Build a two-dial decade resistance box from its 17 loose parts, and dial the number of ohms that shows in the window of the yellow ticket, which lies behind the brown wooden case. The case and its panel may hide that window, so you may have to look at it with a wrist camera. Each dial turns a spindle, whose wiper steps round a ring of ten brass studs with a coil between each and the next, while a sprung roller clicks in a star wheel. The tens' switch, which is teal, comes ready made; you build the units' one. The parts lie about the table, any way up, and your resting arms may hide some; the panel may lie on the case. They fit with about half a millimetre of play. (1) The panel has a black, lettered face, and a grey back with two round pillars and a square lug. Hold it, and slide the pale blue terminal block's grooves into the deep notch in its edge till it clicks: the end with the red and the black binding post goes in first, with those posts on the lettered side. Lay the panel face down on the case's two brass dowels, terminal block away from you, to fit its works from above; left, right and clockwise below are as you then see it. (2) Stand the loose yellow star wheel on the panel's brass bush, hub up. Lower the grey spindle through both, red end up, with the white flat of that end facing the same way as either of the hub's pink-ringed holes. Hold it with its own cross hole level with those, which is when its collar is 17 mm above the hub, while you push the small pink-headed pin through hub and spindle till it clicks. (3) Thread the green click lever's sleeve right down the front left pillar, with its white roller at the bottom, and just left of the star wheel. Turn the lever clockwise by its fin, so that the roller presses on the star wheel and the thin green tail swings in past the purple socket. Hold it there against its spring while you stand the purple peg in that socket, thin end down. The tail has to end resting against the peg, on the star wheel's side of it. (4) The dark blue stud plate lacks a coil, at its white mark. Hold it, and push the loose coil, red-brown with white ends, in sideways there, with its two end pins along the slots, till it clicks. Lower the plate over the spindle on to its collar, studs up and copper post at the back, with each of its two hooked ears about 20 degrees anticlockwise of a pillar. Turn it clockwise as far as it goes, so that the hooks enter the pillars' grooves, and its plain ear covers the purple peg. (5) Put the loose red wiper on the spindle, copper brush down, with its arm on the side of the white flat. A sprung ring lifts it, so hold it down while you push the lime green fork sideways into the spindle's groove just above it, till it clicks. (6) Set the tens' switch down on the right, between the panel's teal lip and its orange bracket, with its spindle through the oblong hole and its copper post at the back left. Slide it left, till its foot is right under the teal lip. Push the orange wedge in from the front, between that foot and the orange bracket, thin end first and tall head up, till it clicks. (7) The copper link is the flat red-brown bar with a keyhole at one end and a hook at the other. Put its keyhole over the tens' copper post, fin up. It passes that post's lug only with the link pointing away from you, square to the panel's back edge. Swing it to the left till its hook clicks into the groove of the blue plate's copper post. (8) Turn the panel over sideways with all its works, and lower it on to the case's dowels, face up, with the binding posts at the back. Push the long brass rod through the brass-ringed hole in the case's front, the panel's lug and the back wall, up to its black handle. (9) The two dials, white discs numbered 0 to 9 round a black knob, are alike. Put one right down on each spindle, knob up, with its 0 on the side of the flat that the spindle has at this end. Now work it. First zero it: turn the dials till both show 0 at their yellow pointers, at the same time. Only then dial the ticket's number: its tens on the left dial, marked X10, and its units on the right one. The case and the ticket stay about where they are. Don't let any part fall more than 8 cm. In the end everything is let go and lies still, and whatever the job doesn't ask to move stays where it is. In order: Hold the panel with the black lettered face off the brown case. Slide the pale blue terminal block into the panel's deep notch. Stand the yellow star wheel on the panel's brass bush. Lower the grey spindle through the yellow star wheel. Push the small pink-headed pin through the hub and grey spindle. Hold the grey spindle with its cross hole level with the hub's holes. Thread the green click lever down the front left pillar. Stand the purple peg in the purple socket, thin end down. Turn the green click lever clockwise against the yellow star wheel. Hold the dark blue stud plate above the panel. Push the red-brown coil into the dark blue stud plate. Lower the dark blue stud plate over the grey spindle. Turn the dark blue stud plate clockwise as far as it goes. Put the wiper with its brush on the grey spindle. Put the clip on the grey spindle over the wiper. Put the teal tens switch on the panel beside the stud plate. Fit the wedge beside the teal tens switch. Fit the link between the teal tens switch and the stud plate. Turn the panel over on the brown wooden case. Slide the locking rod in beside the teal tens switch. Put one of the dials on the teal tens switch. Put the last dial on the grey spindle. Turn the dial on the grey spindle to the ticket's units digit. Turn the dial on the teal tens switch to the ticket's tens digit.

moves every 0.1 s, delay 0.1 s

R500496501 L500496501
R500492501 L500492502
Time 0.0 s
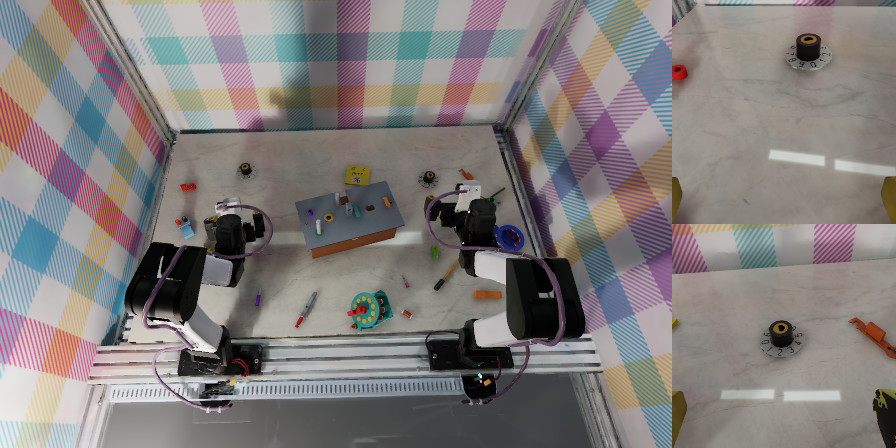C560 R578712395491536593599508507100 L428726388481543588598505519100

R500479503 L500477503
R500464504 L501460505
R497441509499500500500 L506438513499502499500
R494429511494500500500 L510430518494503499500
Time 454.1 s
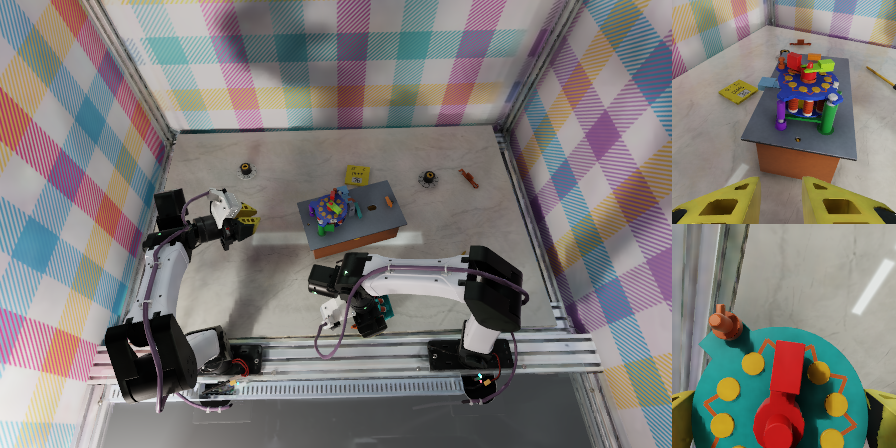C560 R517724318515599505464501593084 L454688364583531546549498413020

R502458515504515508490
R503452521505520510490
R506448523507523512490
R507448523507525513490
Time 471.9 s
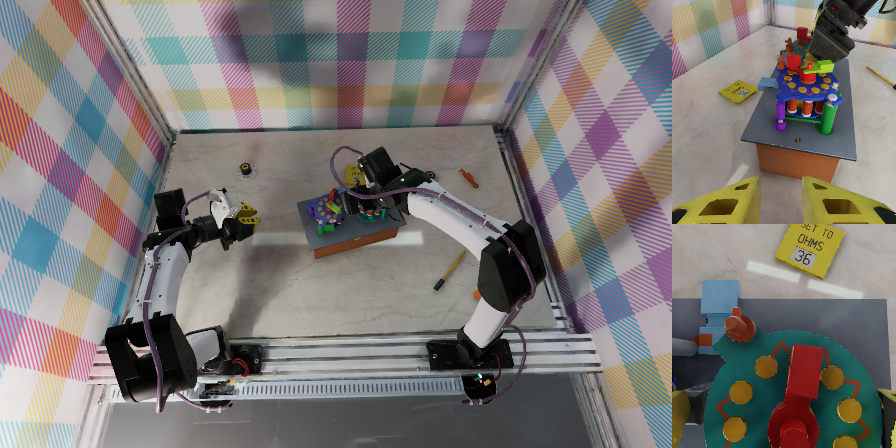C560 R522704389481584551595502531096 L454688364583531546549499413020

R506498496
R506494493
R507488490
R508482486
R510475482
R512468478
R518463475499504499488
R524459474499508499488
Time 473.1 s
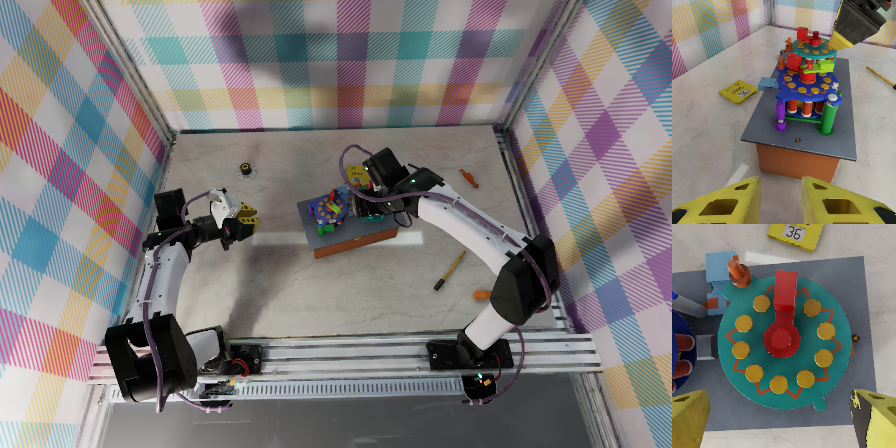C560 R526697380484587547597507521072 L454688364583531546549499413020

R556503483494531498481
R558507481494532496488
R557509480495532496482
R557509480496532495488
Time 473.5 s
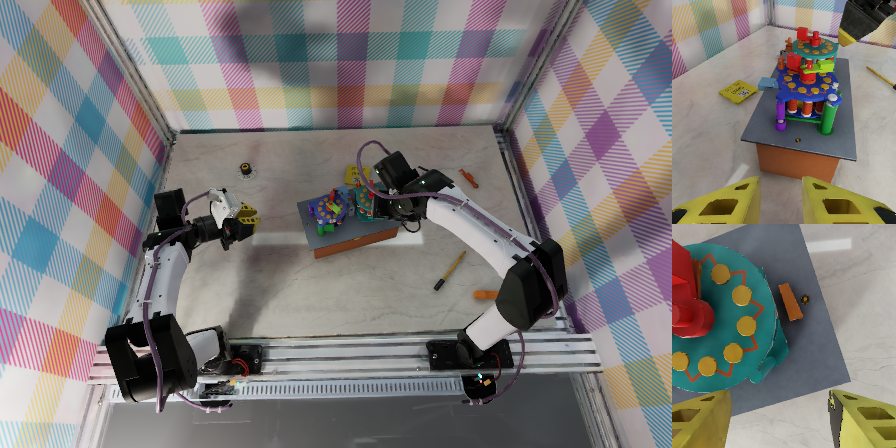C560 R536701376493591541599510495048 L454688364583531546549499413020

R557509478497533495493
R556509478497533494500
R555509477498533494500
R554509476498532493500
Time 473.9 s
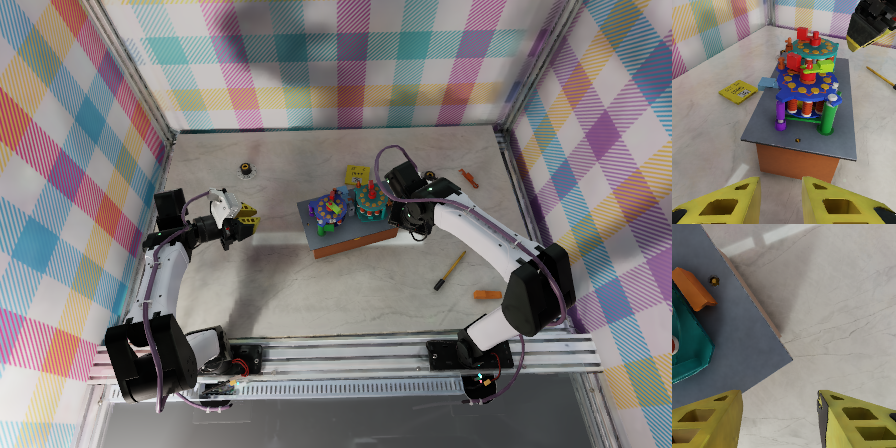C560 R547708372503593536594510468039 L454688364583531546549499413020

R554508474498532493500
R553507472499532492500
R553507471499532491500
R553507469499532490500
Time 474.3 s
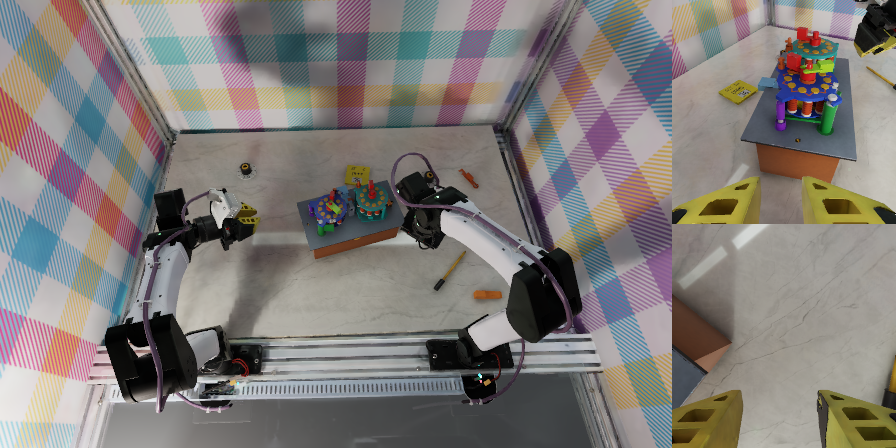C560 R557714366513595530581507442039 L454688364583531546549499413020

R553507468499532490500
R553506467499532489500
R552505465499532489500
R550504464499531488500
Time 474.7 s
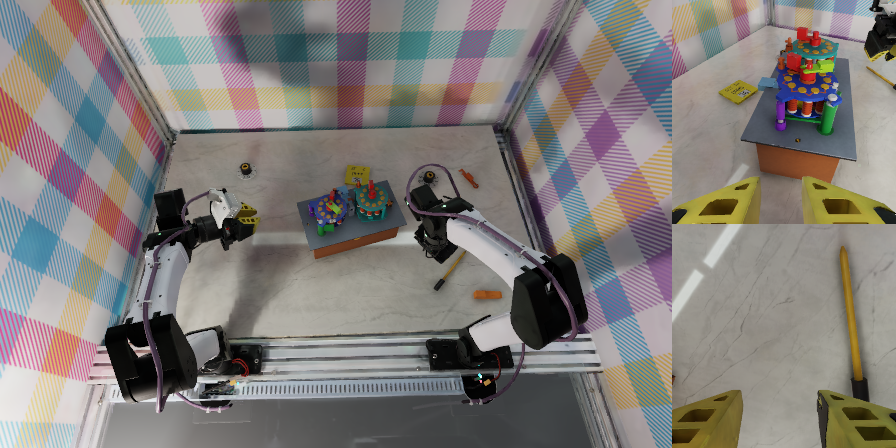C560 R567721359522595523562504422039 L454688364583531546549499413020

R549503461499531487500
R549502460499530487500
R547501460499529486500
R546500460499528486500
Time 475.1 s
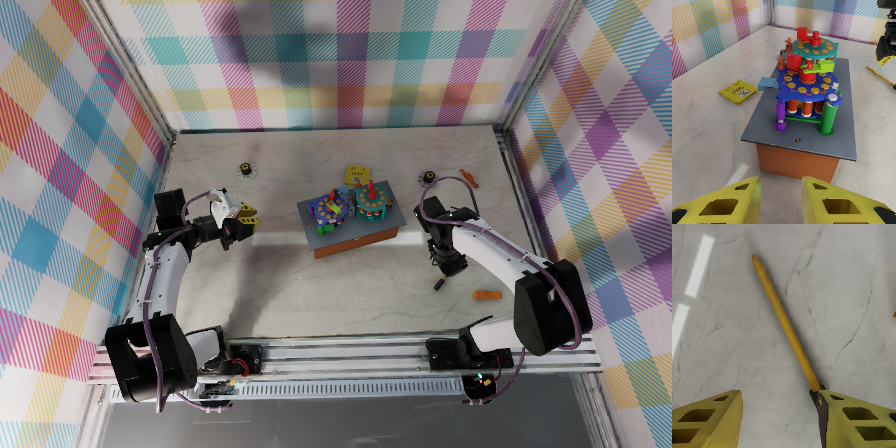C560 R576726350530594514537502407039 L454688364583531546549499413020

R542498462499525486500
R539495464499522486500
R533492471498516487500
R531491473497514487500
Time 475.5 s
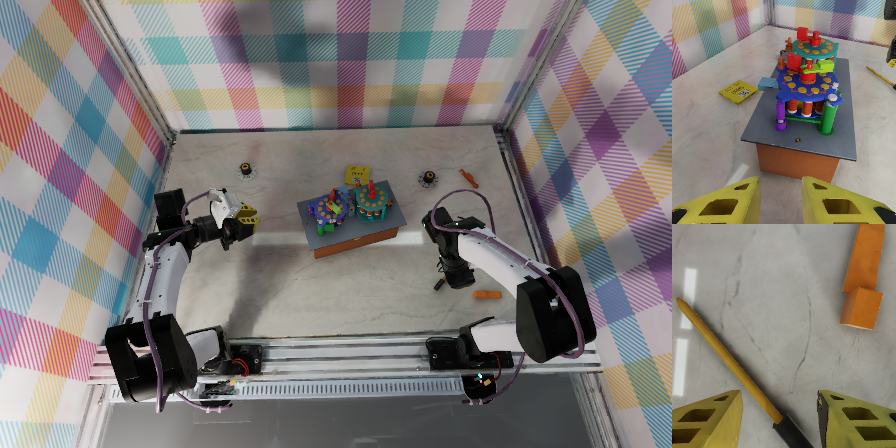C560 R583729343537593507514502401039 L454688364583531546549499413020

R530491473497512487500
R529491472496510487500
R528490472496509488500
R527489474496509488500
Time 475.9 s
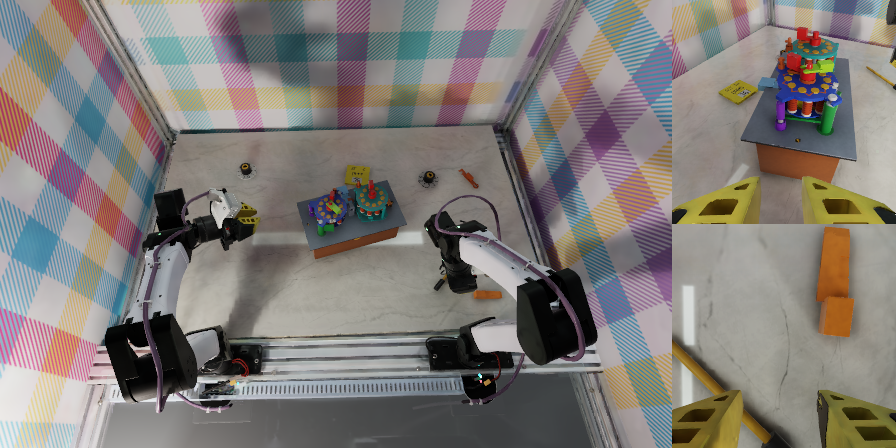C560 R585730340539592505505503400039 L454688364583531546549499413020

R527490474495508488500
R525489476495506488500
R525489476495506488500
R526489475495506488500
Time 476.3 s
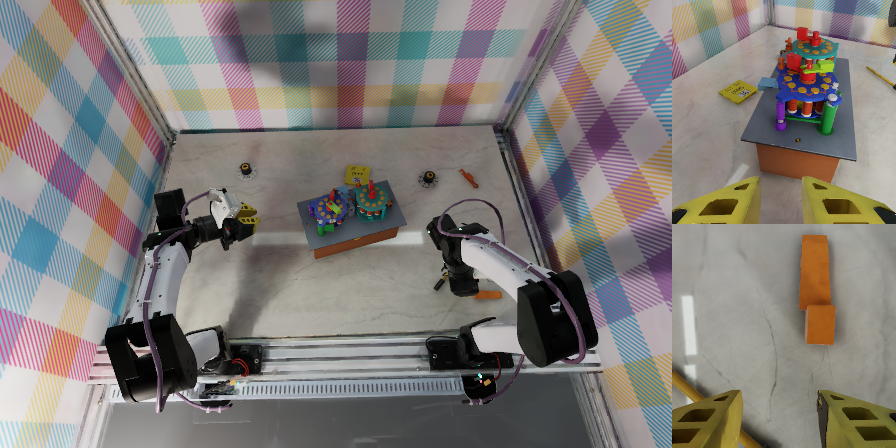C560 R587730339540592503499504400039 L454688364583531546549499413020

R525489476495506488500
R524488478494504489500
R522487480494502489500
R521487480494502489500
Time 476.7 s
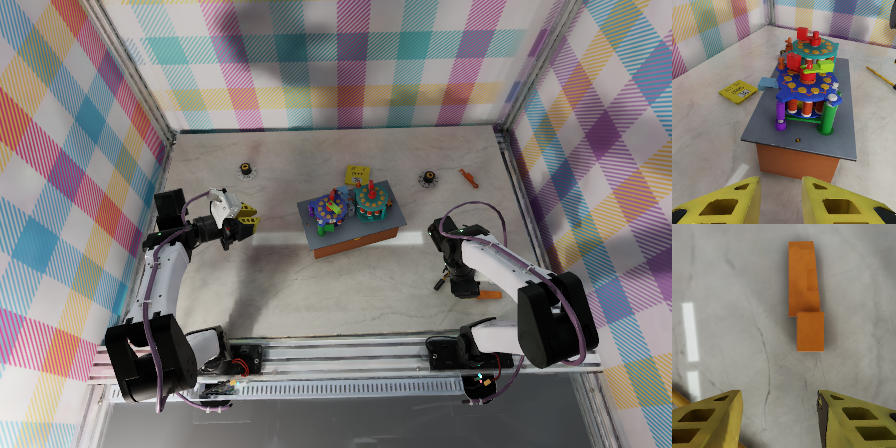C560 R588731337541591502495504400039 L454688364583531546549499413020

R521487480494501489500
R520487481494501490500
R519489482494501491500
R515492483493500492500
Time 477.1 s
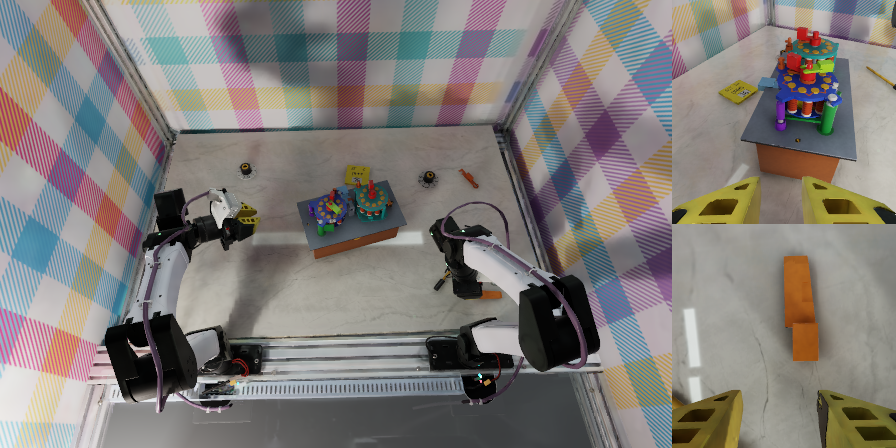C560 R590729336544590501493505400039 L454688364583531546549499413020

R510495486493499494500
R506497489495499496500
R503498493496499498500
R501499496
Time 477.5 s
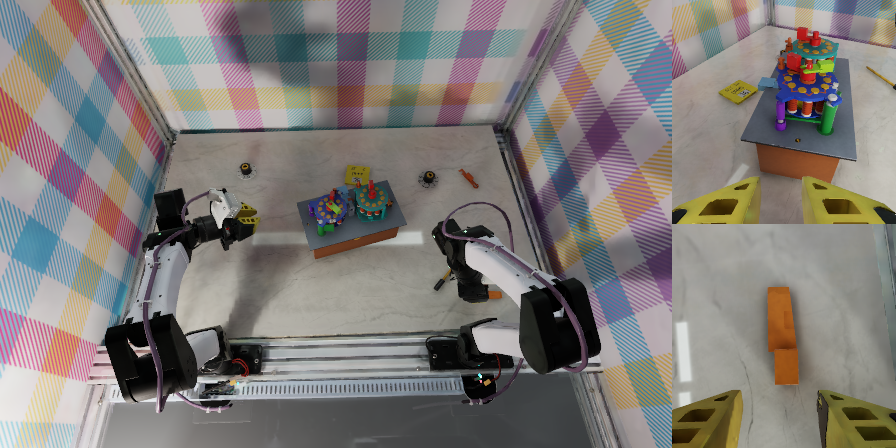C560 R593728333549587497493501400039 L454688364583531546549499413020

hold
hold
R498500502
R498500502
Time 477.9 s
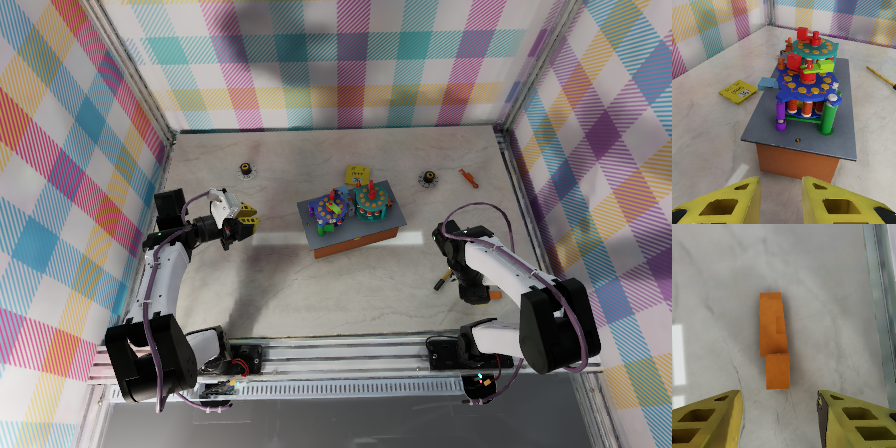C560 R594727332550586496493499400039 L454688364583531546549499413020

R498500502
R499500502
R499500502
R499500502
R498500502
R498500502
R498506501
R498513501500499500500
R497519502
R497523502
R496522505
R496517506503500501500
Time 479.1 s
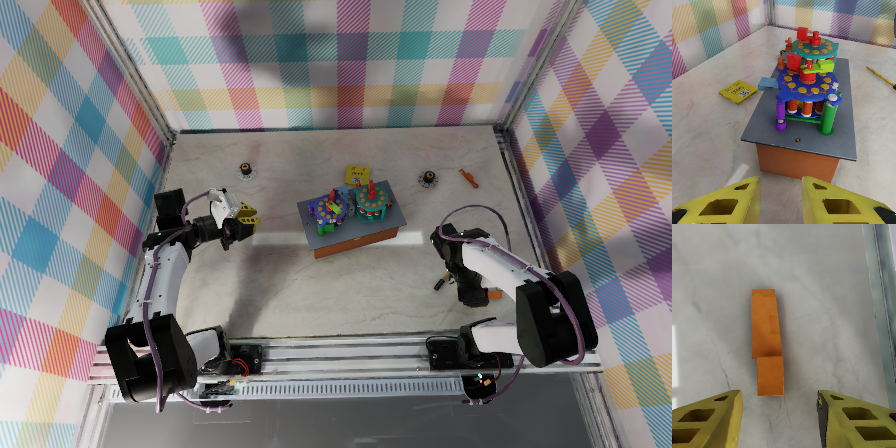C560 R594731331551586494494496400039 L454688364583531546549499413020

R498515506504500502500
R500514505503500501500
R502514503
R502512503
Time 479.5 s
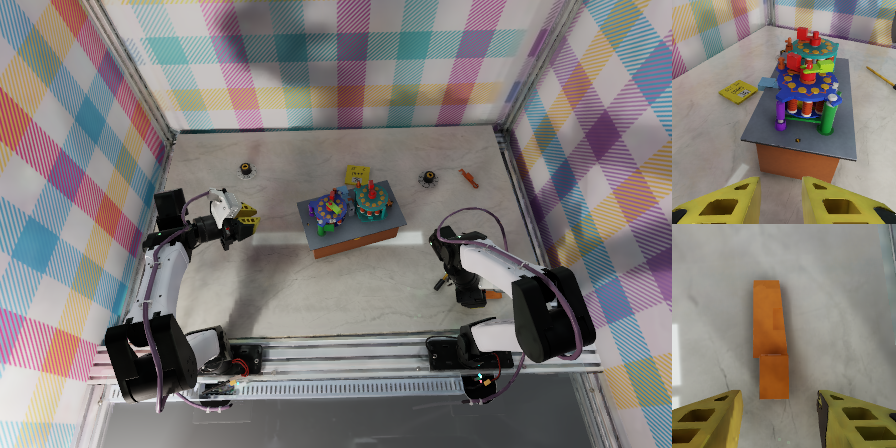C560 R593734332551586495495498400039 L454688364583531546549499413020

R503512503502501501492
R503512502502501501492
R502510502
R501508502
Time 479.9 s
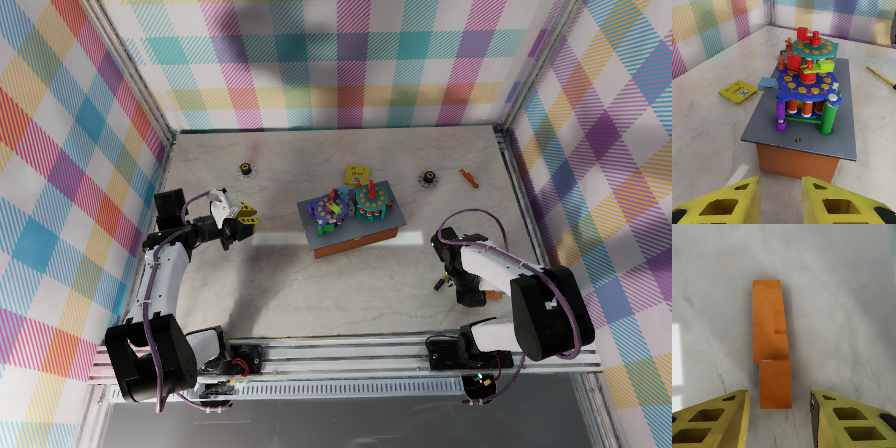C560 R594736332550586496494499400031 L454688364583531546549499413020

R500507503
R500506502
R501506502
R501506501
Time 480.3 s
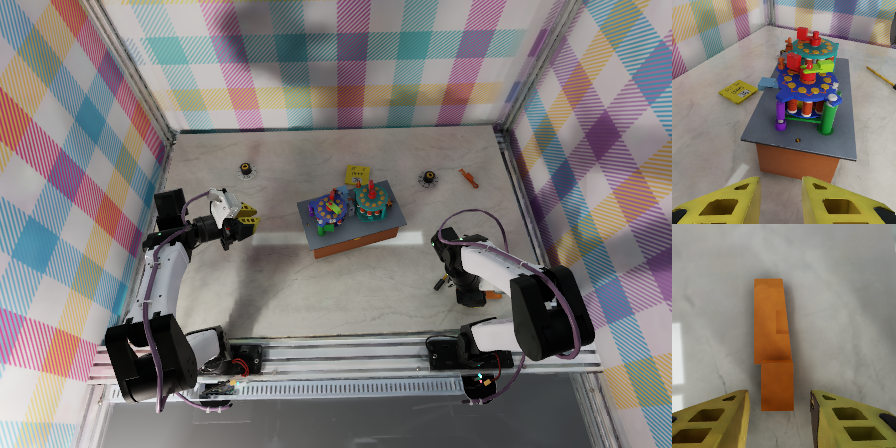C560 R594736332550587496494499400031 L454688364583531546549499413020

R500505501
R500503501
R500502501
R500501500
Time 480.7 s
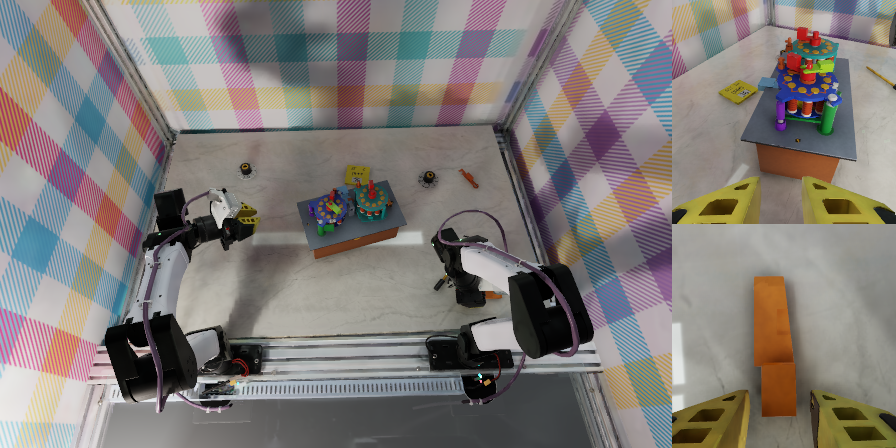C560 R594738332550587497494500400031 L454688364583531546549499413020

hold
hold
R500500500500500500469
R500500500499500500469
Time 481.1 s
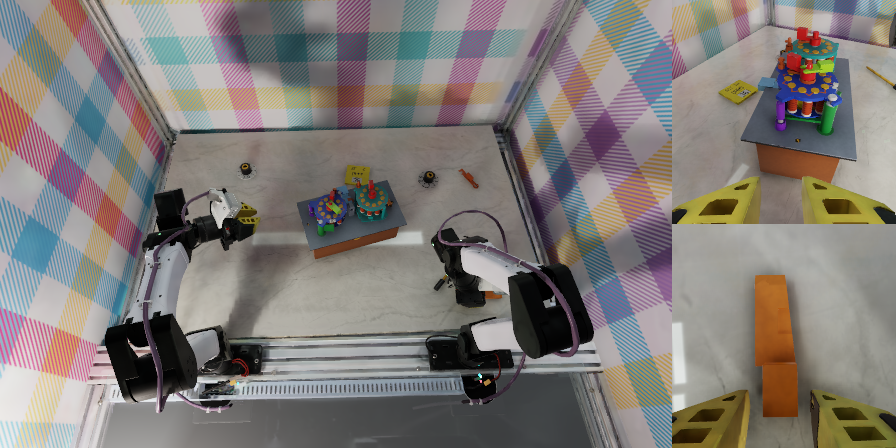C560 R594738332550587497494500400024 L454688364583531546549499413020

R500499500499500500485
R500499500500500500485
R500499500500500500485
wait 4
R500496500
R500492500
R499486501500499500490
R498479502500497501490
R494474507499493502490
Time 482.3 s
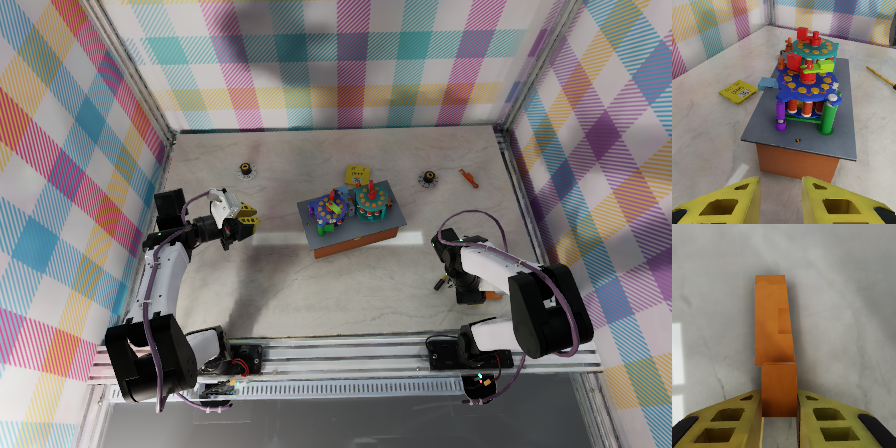C560 R595737332550587497494500400016 L454688364583531546549499413020

R491474509498488503490
R486475511496482504490
R483476512496478505490
R479477514496474506490
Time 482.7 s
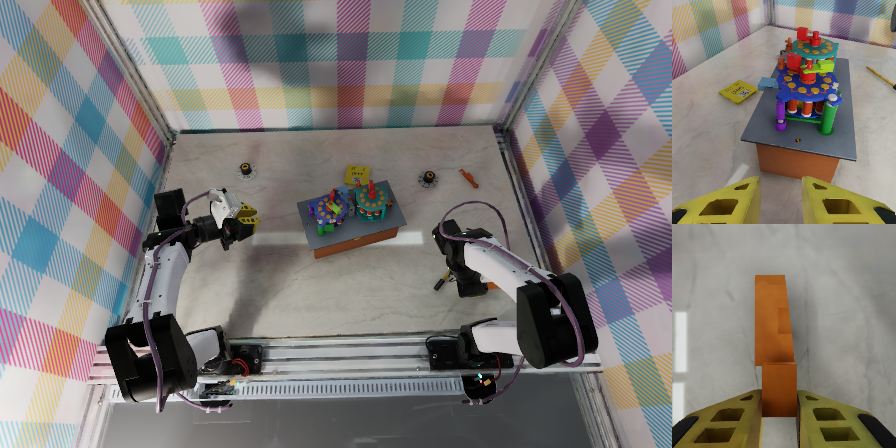C560 R593731337548588502505500400016 L454688364583531546549499413020

R477478515496473507490
R476478515496472507490
R475477515497472507490
R474476514498471506490
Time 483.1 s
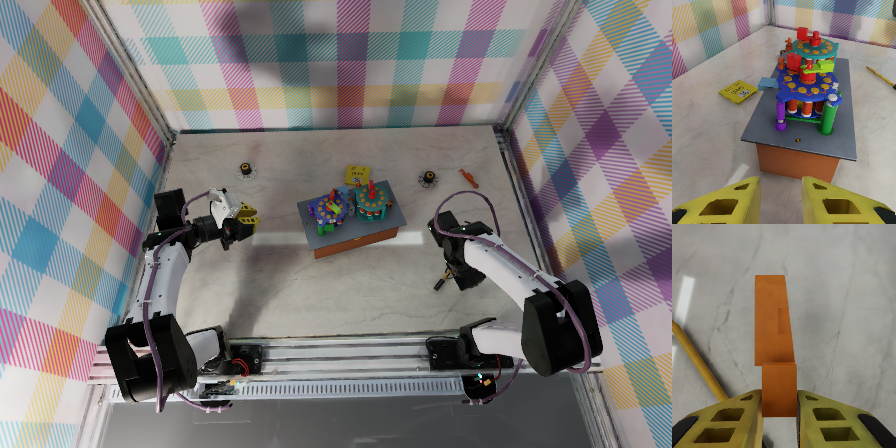C560 R587725342542590511530498404016 L454688364583531546549499413020

R474476513498471506490
R474477513499471505490
R474478513499471505490
R472478512500471505490
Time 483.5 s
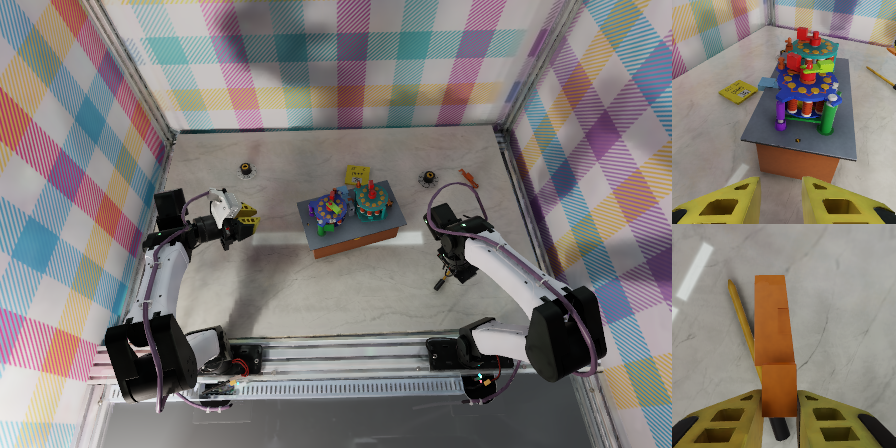C560 R580719347534592520557497418016 L454688364583531546549499413020

R472478513501471505490
R471478512502470505490
R471478512503470504490
R470479513504470504490
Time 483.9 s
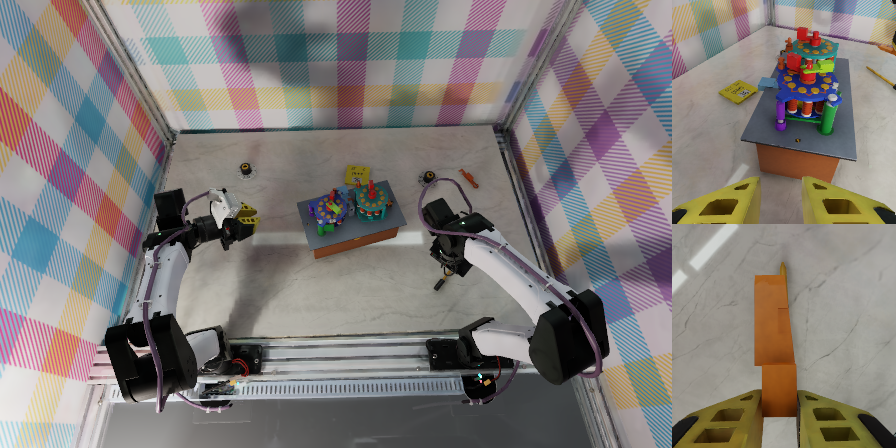C560 R573715350526593526577496437016 L454688364583531546549499413020

R468479514505471505490
R467481515506471505490
R466481517508470506490
R464481518509470506490
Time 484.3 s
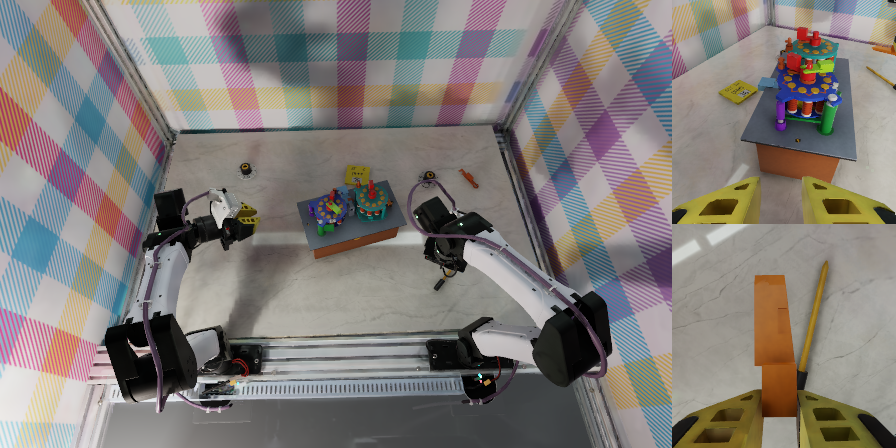C560 R568713350520594529590494457016 L454688364583531546549499413020

R463481520510470507490
R461481521511470507490
R460481521512470507490
R459480520513471507490
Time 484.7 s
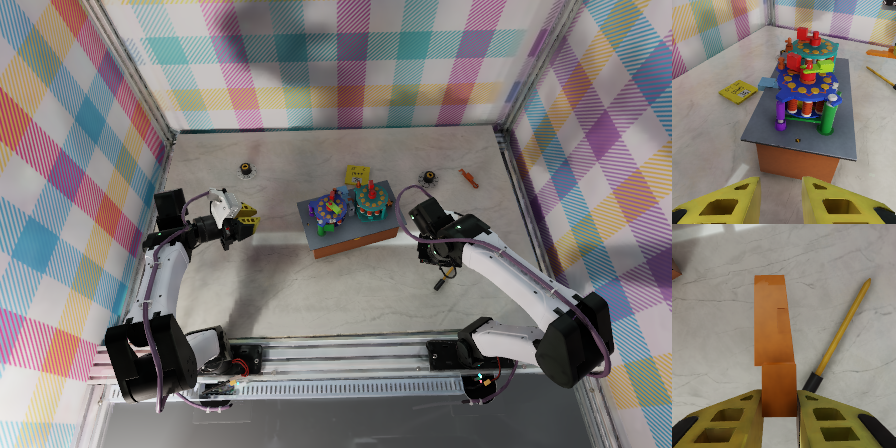C560 R562713352511594533598494483016 L454688364583531546549499413020

R459480519514471507490
R461482519514473508490
R462484519513475508490
R465487518512478507490
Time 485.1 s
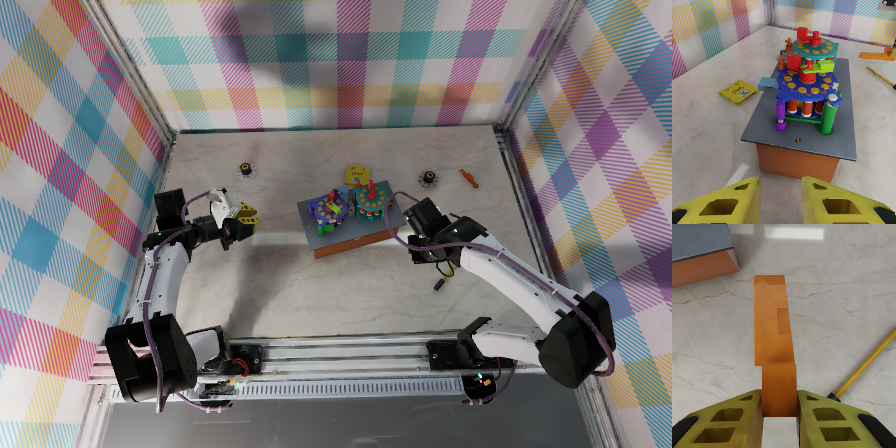C560 R554711355500591541599495511016 L454688364583531546549499413020

R466490517511480507490
R471494519510485506490
R474497520508489506490
R477499520507492506490
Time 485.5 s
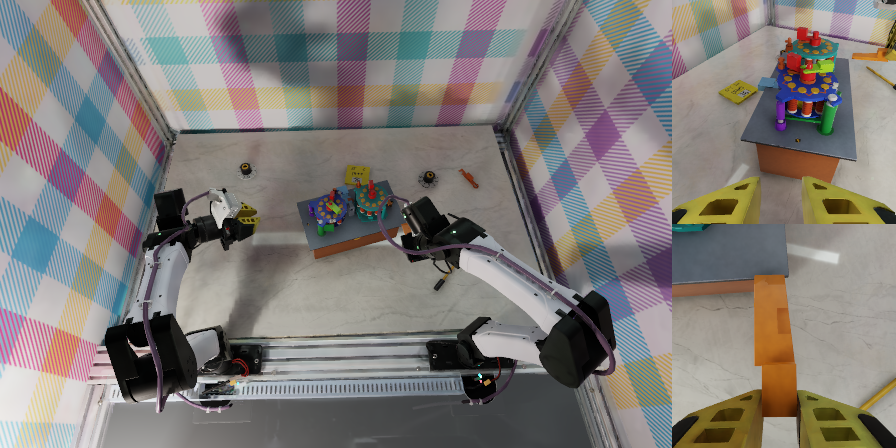C560 R550710358494589544597495523016 L454688364583531546549499413020

R479499519506494507490
R481496516506495507490
R482497515505496507490
R483497515505497507490
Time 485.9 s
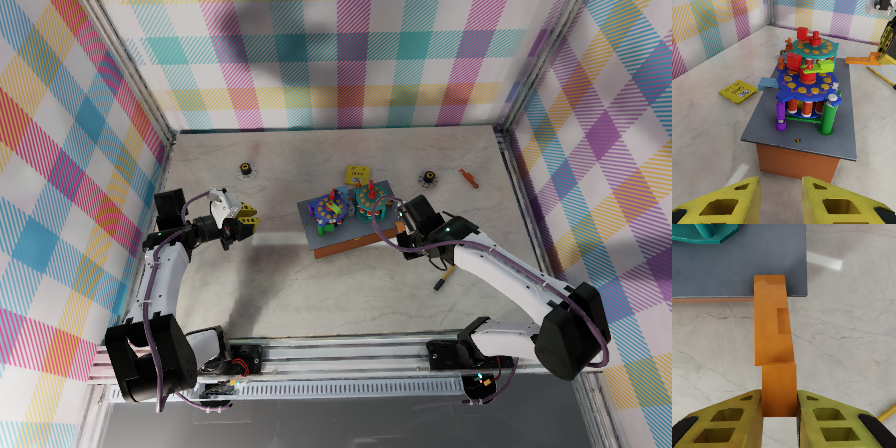C560 R547712360492589545596494528016 L454688364583531546549499413020

R484498517505498507490
R485499516505498507490
R486498513504498507490
R486498510503498506490
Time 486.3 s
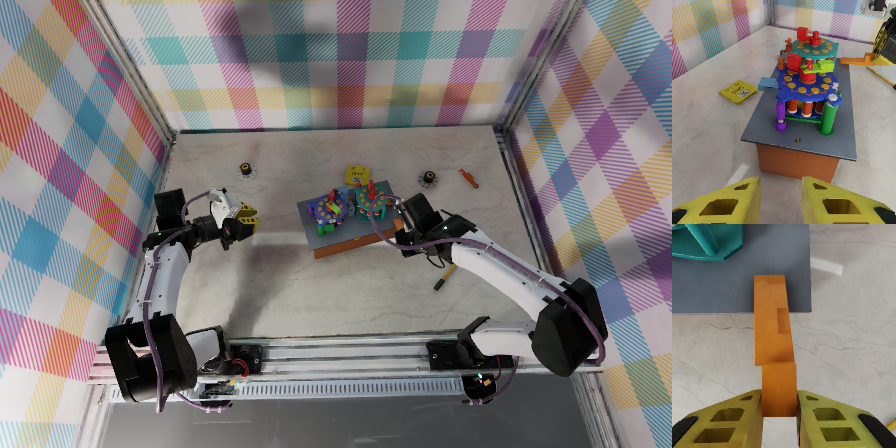C560 R546712362491588546596495528016 L454688364583531546549499413020

R487498508503498506490
R487498507503498506490
R488497507503498506490
R488497507503498506490
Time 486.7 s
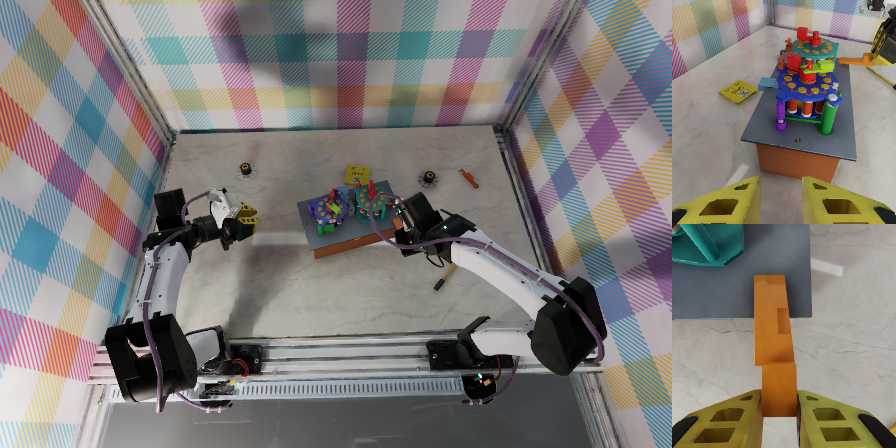C560 R546712363491588547596495528016 L454688364583531546549499413020

R489497506503498505490
R491497505502498504490
R494497504502499503490
R497497503
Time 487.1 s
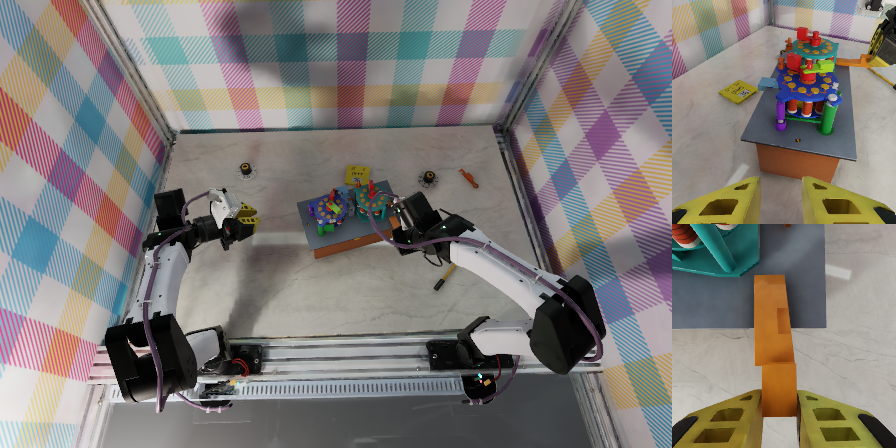C560 R543712364486587547595499530016 L454688364583531546549499413020

R499498502
hold
hold
hold
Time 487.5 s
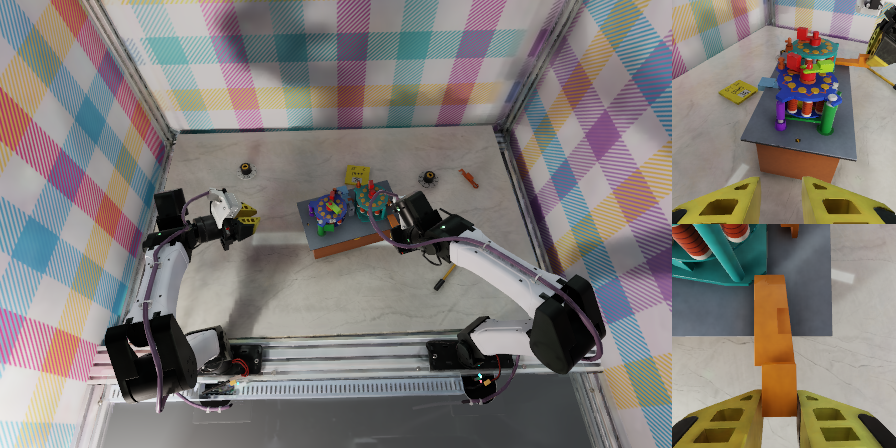C560 R543712365485586548595500530016 L454688364583531546549499413020

hold
R501501503
R501502506500501498490
R499502509
R498501511
R498499512
R498499513
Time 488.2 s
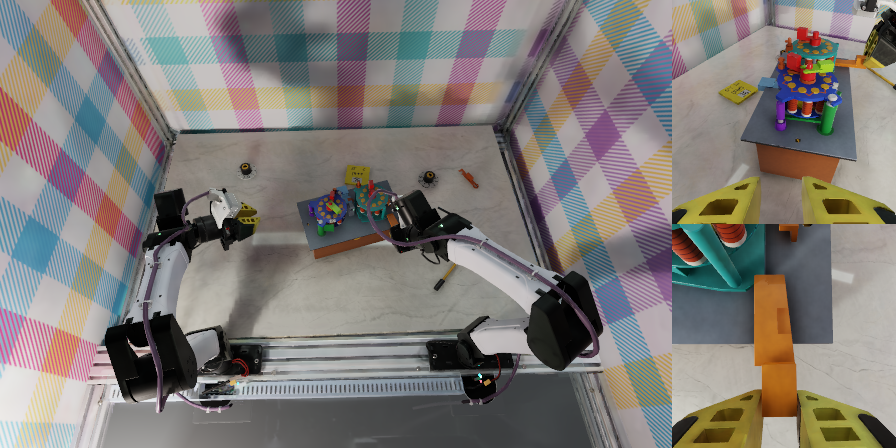C560 R542713366486586548595499530016 L454688364583531546549499413020

R498499512
R498499510
R499499509
R499499508
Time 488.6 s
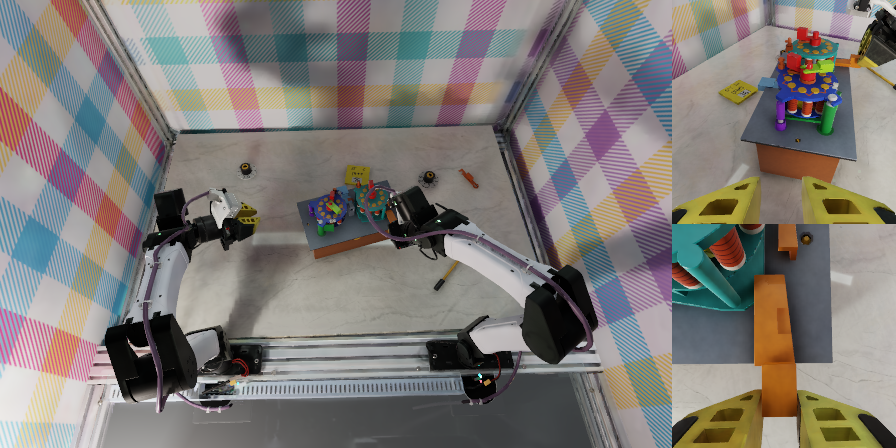C560 R542713369486586549595499530016 L454688364583531546549499413020

R499499507
R499499505
R499499504
R500499504
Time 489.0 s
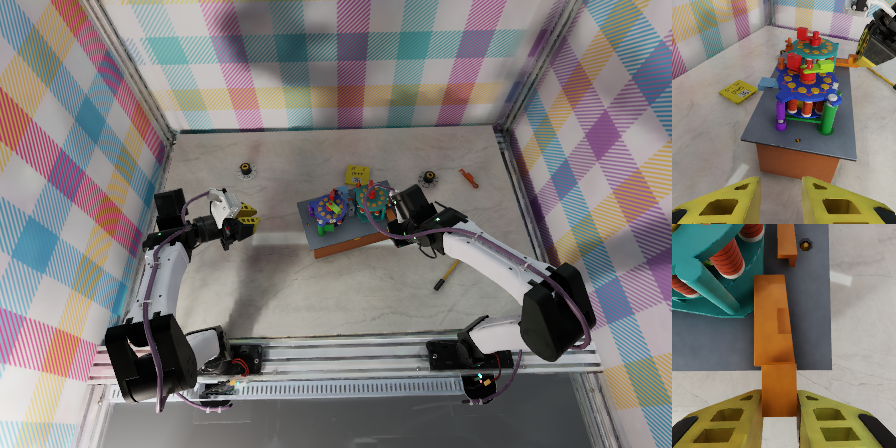C560 R541713369486586549595499530016 L454688364583531546549499413020

R500499504
R500500503
hold
hold
